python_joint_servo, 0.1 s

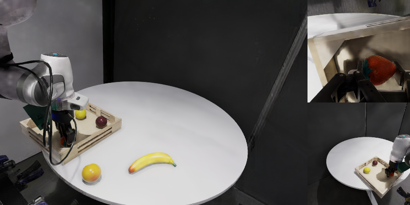R joints 0 21 8 -152 -15 172 32, 399 84 21, 1 1 -100, 16 99 1, 47. Camera 107 -479 532, 75 48 -46, 58 -80 12
arm.servo_j([0.007, 0.358, 0.136, -2.655, -0.256, 3.008, 0.561])
arm.gripper.move(0.047)

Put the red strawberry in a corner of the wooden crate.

arm.servo_j([0.029, 0.367, 0.109, -2.629, -0.265, 2.990, 0.573])
arm.gripper.move(0.007)
